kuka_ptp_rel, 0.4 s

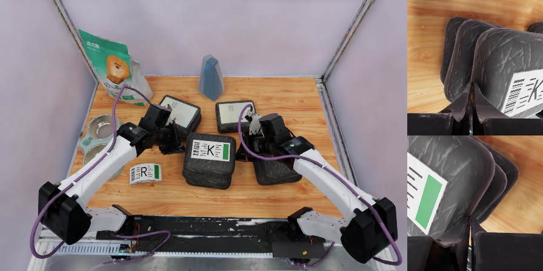R joints 29 68 52 -32 -21 22, 226 -96 160, 37 62 -69, 38 -78 -50, 0. L joints -31 74 63 -43 8 -45, 250 99 173, 42 -42 -81, 9 -87 49, 0. Camera -156 6 947, 51 2 -86, 2 -100 -1

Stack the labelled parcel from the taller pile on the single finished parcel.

R: PTP_REL {A1 0.21, A2 0.17, A3 1.58, A4 -1.46, A5 0.43, A6 0.10}
L: PTP_REL {A1 0.13, A2 0.29, A3 1.54, A4 -1.35, A5 0.03, A6 0.07}
